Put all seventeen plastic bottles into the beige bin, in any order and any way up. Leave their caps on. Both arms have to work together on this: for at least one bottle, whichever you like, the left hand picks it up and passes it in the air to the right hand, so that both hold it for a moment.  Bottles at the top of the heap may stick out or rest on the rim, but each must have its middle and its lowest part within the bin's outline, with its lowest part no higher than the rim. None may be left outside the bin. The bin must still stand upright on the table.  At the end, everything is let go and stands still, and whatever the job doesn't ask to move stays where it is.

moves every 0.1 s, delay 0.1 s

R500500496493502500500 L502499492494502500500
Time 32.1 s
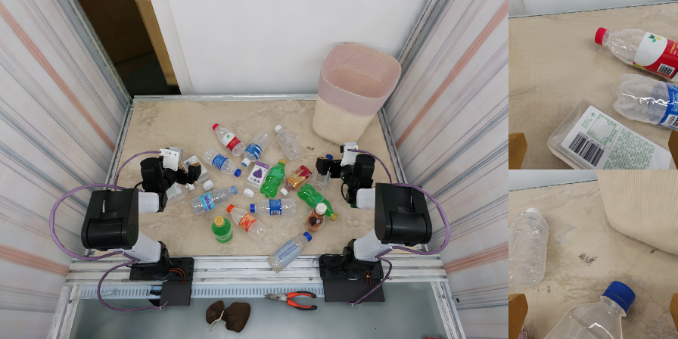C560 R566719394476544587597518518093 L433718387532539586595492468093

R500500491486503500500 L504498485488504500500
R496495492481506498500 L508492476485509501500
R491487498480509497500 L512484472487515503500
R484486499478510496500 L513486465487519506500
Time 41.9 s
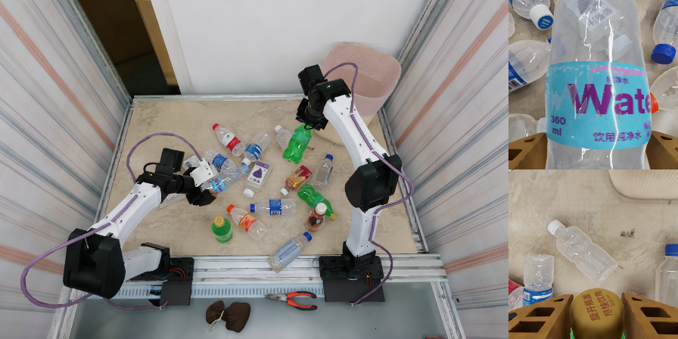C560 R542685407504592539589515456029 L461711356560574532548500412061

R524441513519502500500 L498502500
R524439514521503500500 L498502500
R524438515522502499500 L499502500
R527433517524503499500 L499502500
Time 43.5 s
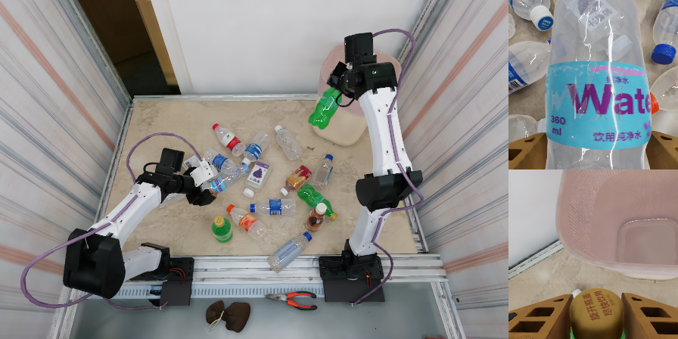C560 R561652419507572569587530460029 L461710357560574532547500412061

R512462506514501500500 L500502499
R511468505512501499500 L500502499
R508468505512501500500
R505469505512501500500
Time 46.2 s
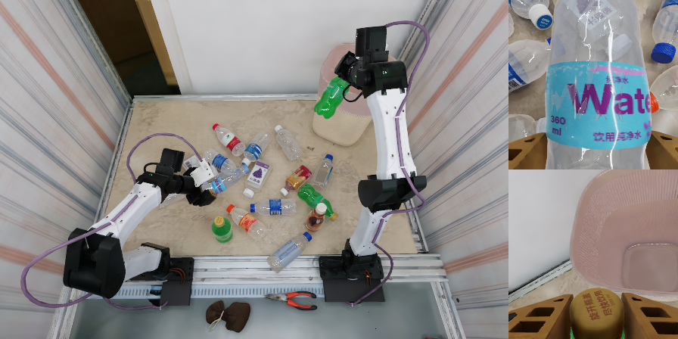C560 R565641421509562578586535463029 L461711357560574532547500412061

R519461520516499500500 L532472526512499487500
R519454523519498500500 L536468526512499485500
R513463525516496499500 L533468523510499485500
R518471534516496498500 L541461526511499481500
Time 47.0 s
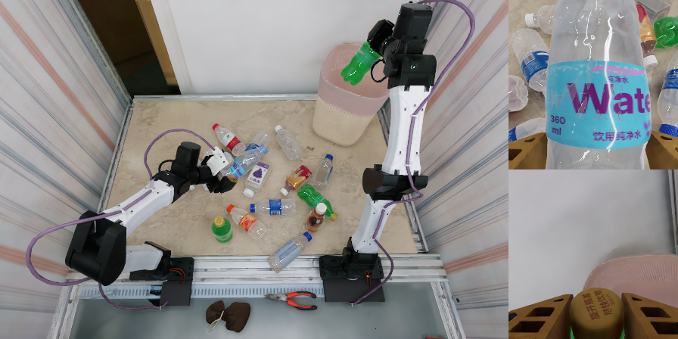C560 R586617432518532593586541470029 L479702368573553543550502413061

R510510535505496495500 L533448525514499482500
R506522536501496496500 L532449523513499482500
R503532536497495496500 L532450524513498482500
R505542540494495495500 L537449525514498481500
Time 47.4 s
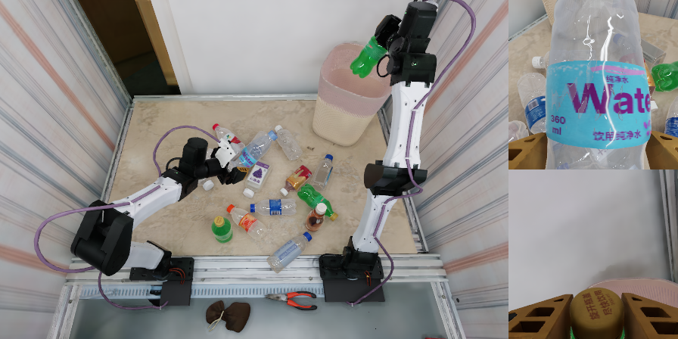C560 R592617439521526594587538470029 L489694373580538547551501414061

R503542537494496496500 L530454522513498484500
R502545533492496496500 L529450522513497483500
R500543528492496496500 L530447524514496481500
R502546530492497495500 L536445525515496479500
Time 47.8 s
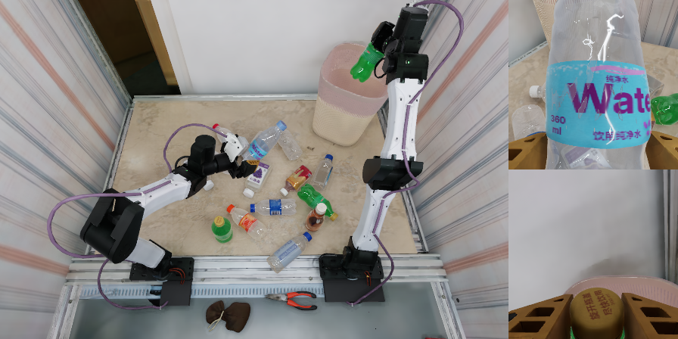C560 R594628446522532592589532468029 L498689378583526548550499414061

R501542527493497497500 L527453520513497483500
R501548527491498497500 L525451520513496482500
R501554526489498496500 L526447521513496481500
R502560527487498496500 L533445522514496479500
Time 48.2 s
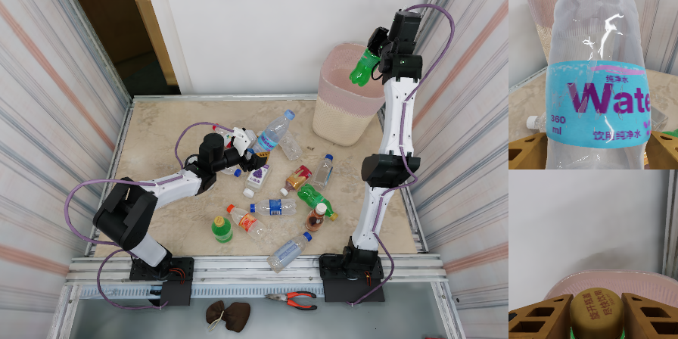C560 R595636450522536591591527468029 L506683382585513551551499414061

R501551522489499497500 L525453516512497483500
R501552519488499497500 L523453515512497482500
R500554513487499496500 L523451517512496481500
R500559513485499496500 L530449519513496479500
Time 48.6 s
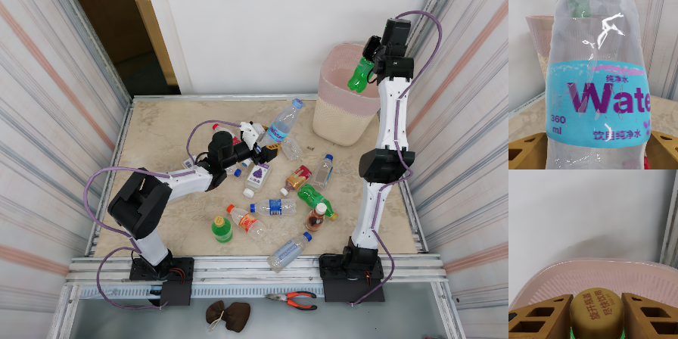C560 R596648456522543588592521466029 L514677387585499552552498415061

R500567513483499496500 L531450517513496478500
R501565511483499496500 L529450516513496477500
R501569508482499496500 L527450516512496477500
R500557506484499498500 L517456512510496481500
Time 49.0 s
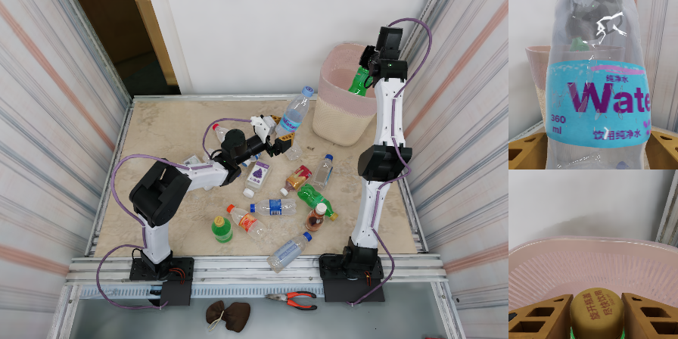C560 R597661458525551582592514464029 L525671392584483552552497415061

R501559503483499498500 L519462510508498483500
R502565501482499498500 L524467510507499484500
R501564498482499499500 L525472510506500486500
R501565497481499499500 L517479505504499490500
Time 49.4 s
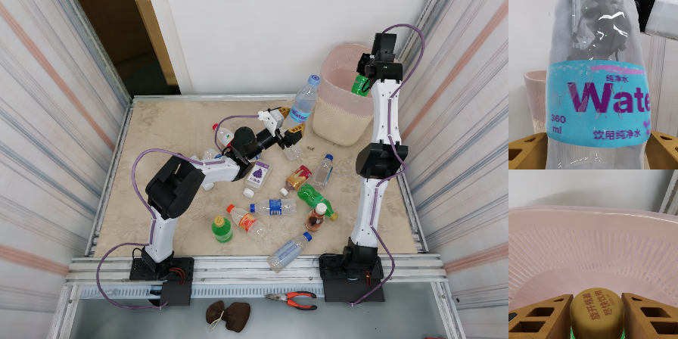C560 R598673459526559577593507463029 L532666396581470551552496415061

R503554497484499499500 L505481501503499492500
R505555497484499499500 L500479501504498493500
R506560494483500499500 L500479501504498493500
R506556494484500500500 L500479501504498493500
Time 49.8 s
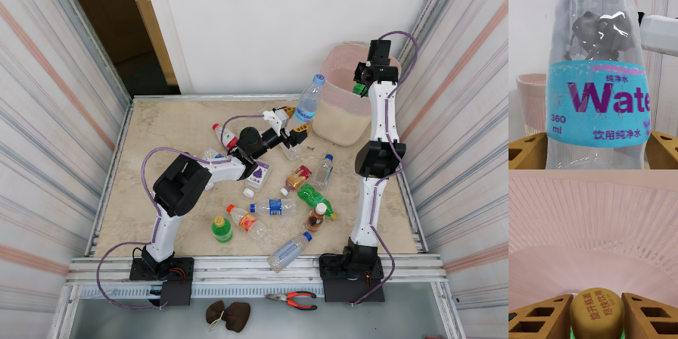C560 R599682458526566571593503464029 L535666397581468550551495414061

R505551495486500500500 L500480501503498494500
R503541496489500500523 L500484501503498495500
R501536496490500500523 L501491500501499497500
R500534496491500500514 L501497500
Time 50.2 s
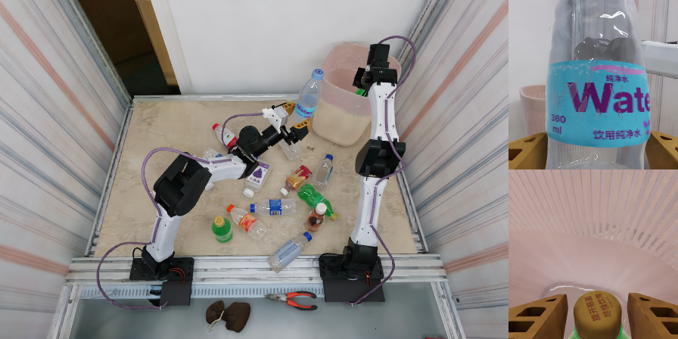C560 R601688457527569567593500463044 L535661397578463550552495415061

R499529496492500501500
R498513501497499500500 L501503500
R497489506504499499500 L501503500
R490476508507497498500 L501502500
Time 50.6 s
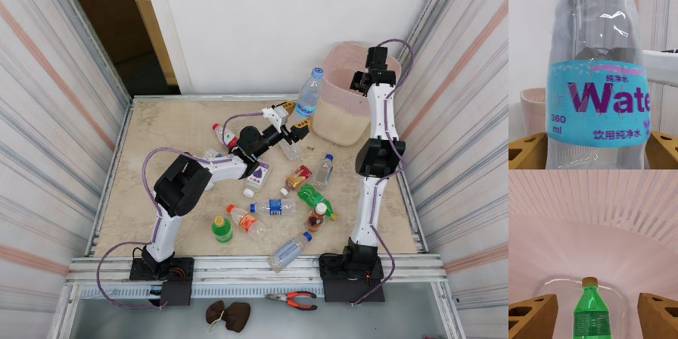C560 R601692457527572564593498463051 L535660397578462550552495415061

R483463509510496498500
R483465508510496498500
R476464505509495498521
R469464501508493498521
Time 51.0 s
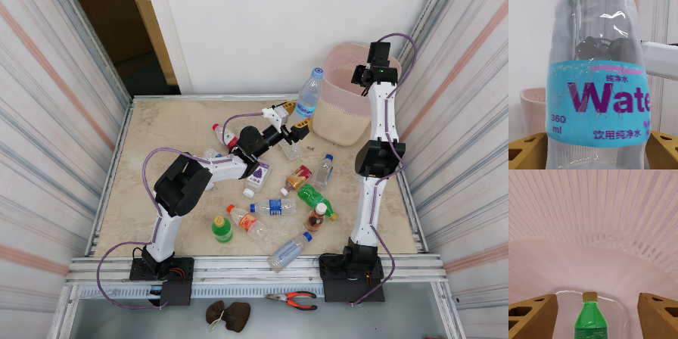C560 R600684459527566570593500464056 L535660397578462550552495415061

R467461498507493497511
R467455494508493497521
R469452491508493498521
R471452488508493498510
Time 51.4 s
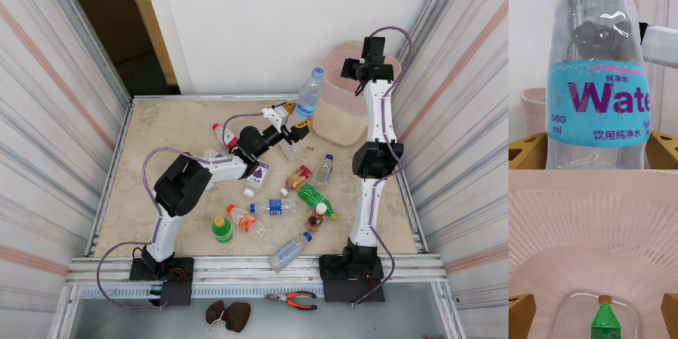C560 R591675458524561575595500470087 L535660397578462550552495415061

R474457479504492498500
R476465471499492499500
R477472468496491499500
R479479462493491499500
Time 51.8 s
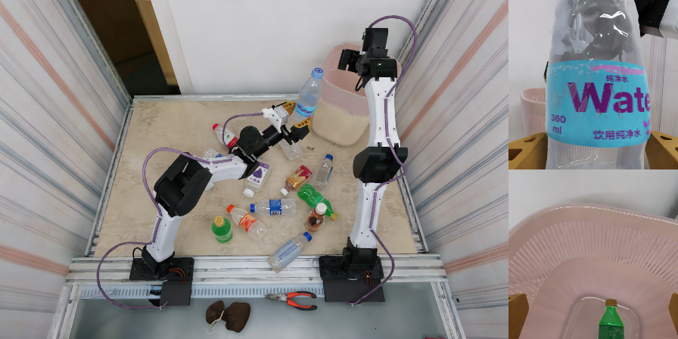C560 R586660453522555580597499475092 L535660397578462550552494415061

R480482458492491500500
R479481455492491500500
R478482454492491500500
R478487456492491500500
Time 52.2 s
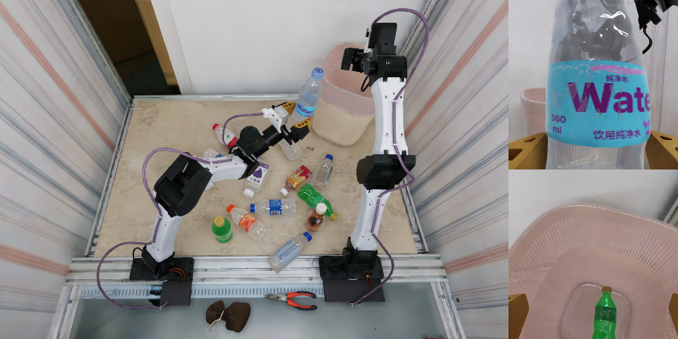C560 R584650442520556580598496478092 L535660397578462550552494415061

R478494459490491501500
R481501468490492501500
R483501474492492501500
R483499477494493501500
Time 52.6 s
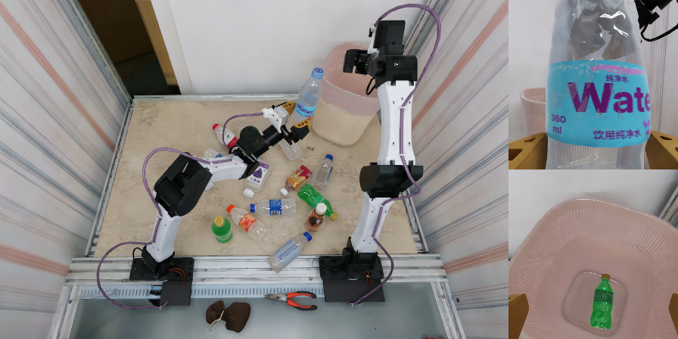C560 R582644431518559579598494482092 L535660397578462550552494415061

R484493478497493501500
R484493479497494501500
R485497483497494501500
R485502487496494502500
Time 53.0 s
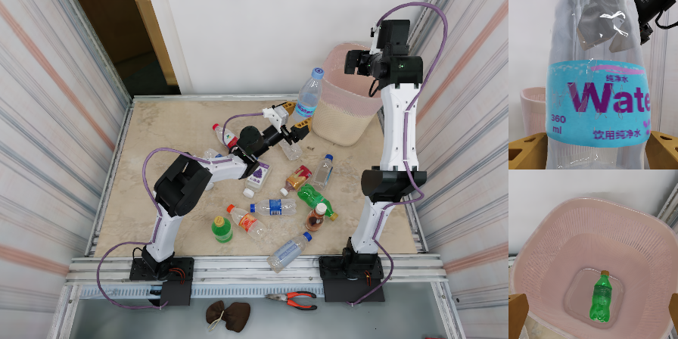C560 R581640426517557580598493484092 L535661397578462551552494415061

R486505488495494502500
R486504488495494502500
R486503487495494501500
R486502488496495501500
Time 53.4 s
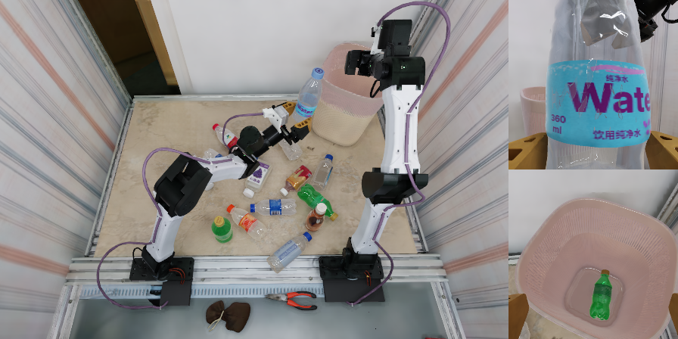C560 R580639424516558580599493485092 L535661397578463551553494415061

R486501489497495502500
R487500490497495502500
R488503492497495502500
R488506494496495502500
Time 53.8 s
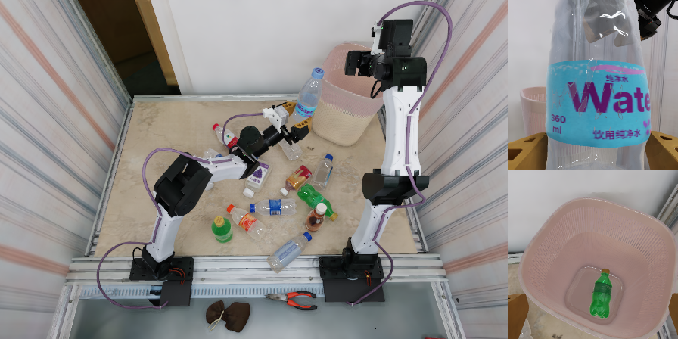C560 R579637423516557580599492486092 L535661397578463551553494415061

R488506494496495502500
R490506495496496502500
R493503496497497501500
R496500498
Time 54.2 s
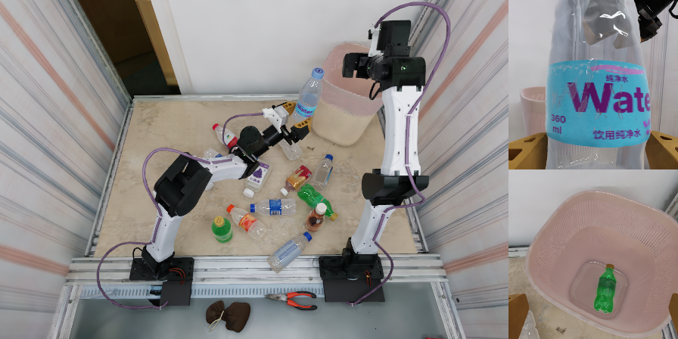C560 R577639422513560579599493489092 L535661397578463551553494415061

hold
R500503503
R501506504
R501506504
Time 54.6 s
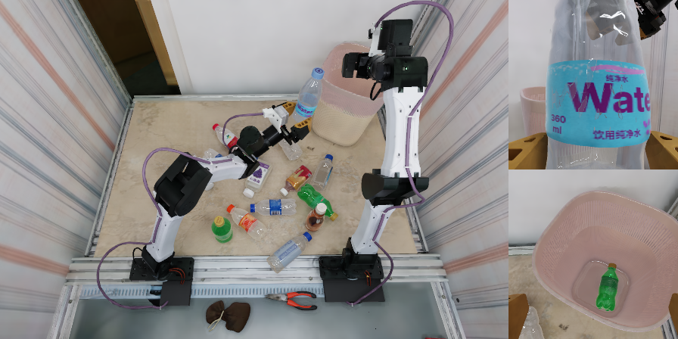C560 R576637420511560579599494490092 L535661397578463551552494415061

R501506504
R501506504
R501506504
R501506504
R501505504
R501504503
R501502502
hold
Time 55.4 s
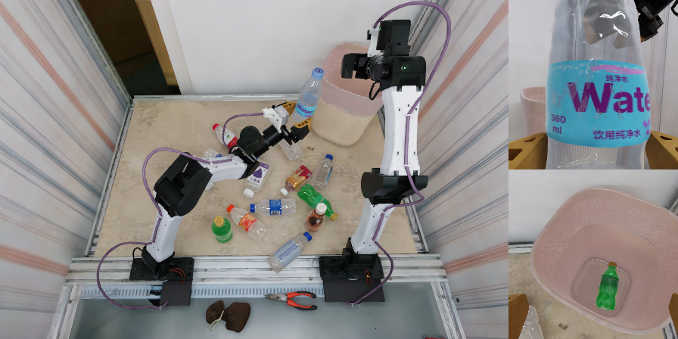C560 R576639421511561579599494490092 L535661397578463551552494415061

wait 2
R491489495505494504495
R481479490509488507495
R474469478512483509492
R470450467518480510492
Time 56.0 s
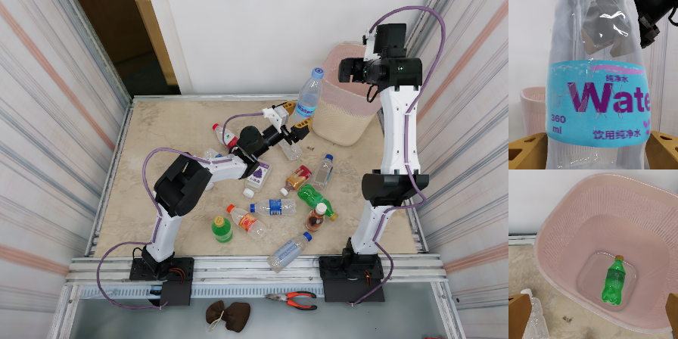C560 R573644421505565576600497496087 L535661397578463551552494415061

R477447471518485508494
R479449469518484508492
R478458470516483508492
R483472475512486506495
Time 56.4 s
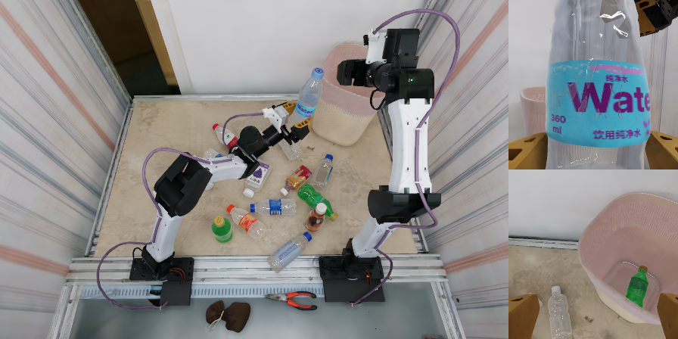C560 R565635411488556582599505511075 L535661397578463551552494415061

R479468471513485507492
R476463467516483508493
R481467472514486507500
R478464469516484507493
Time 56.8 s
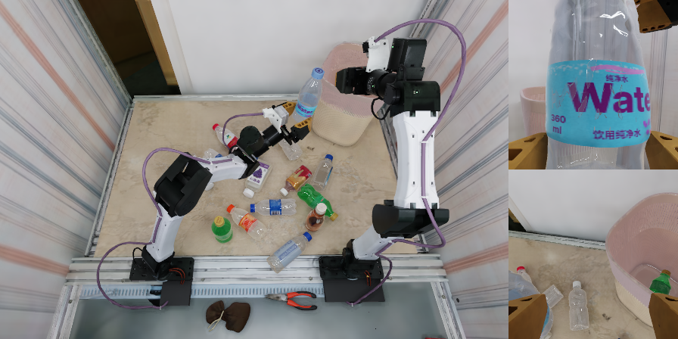C560 R560632403473552581596511525066 L535661397578463551552494415061

R476463469517483507495
R479471473514486506500
R479469474514487506500
R480470476515488505500
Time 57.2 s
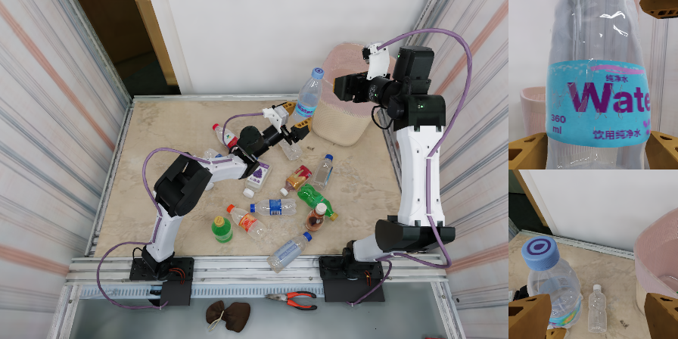C560 R554628396460543581592515538060 L535661397578463551552494415061

R480473476514488505500
R485475480512491504500
R485478485510492504500
R484483488508493503500
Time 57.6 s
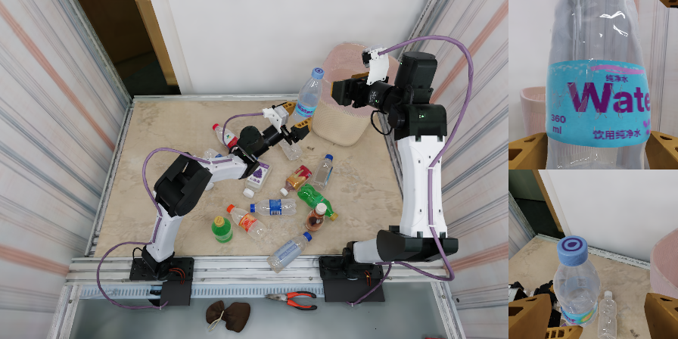C560 R550625392453537580588515545060 L535661397578463551552494415061

R484488490506494503500
R485488490506495503500
R487486489506496503500
R488485489506496504500
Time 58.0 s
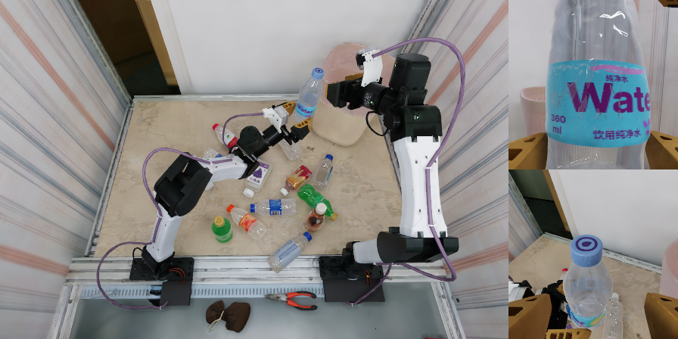C560 R546627391448537577585516549060 L535661397578463551552494415061

R489485489506496504500
R491485489506497504500
R492483489506497504500
R494481489506498503500
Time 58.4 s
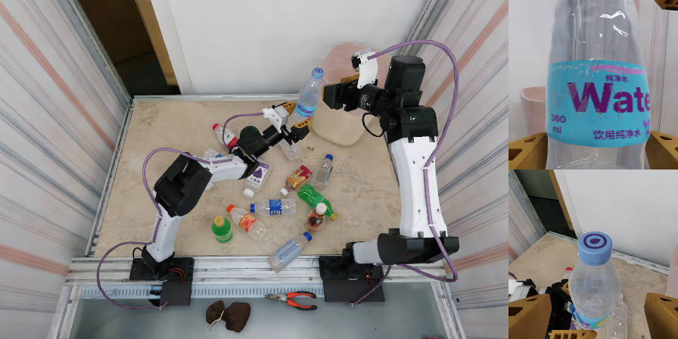C560 R544628391447536577585516551060 L535661397578463551552494415061

R495481489506498503500
R496481489506498503500
R496481489506498503500
R496483490505498503500
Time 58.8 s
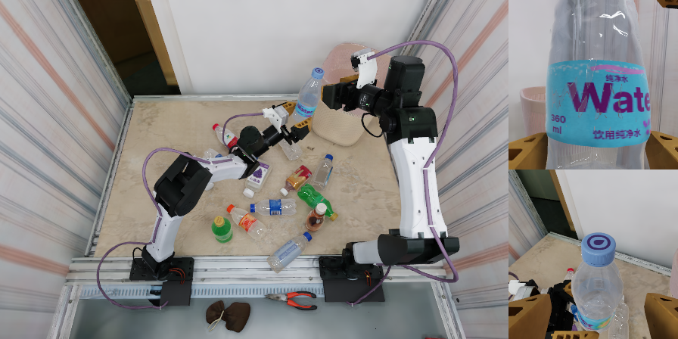C560 R543627390446535577584517551060 L535661397578463551552494415061

R497489494504499502500
R498496499
R500501502
R501504502
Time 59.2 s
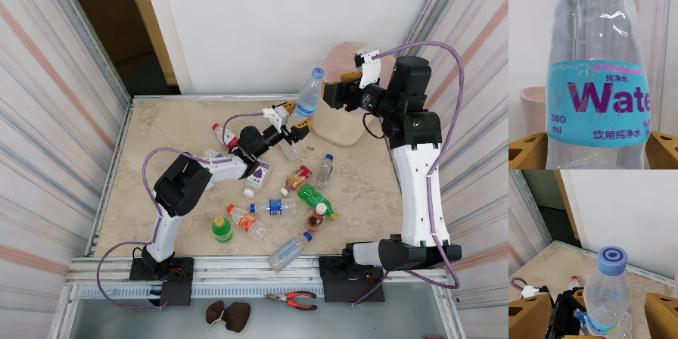C560 R542622388444530578583516553060 L535661397578463551552494415061

R501504502
R501504502
R501502502
R501502502
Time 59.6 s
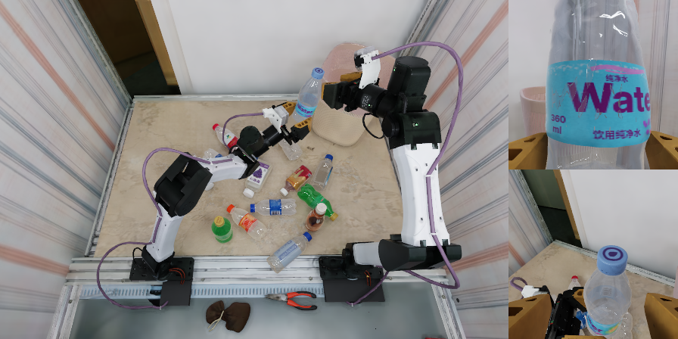C560 R542623388444530578583516553060 L535661397578463551552494415061

R501502502
R501502502
R501502502
R501502501
R499502515501500501500
R497502528503500502500
R494507535502502502500
R492510535501503502500
R494506522501503501500
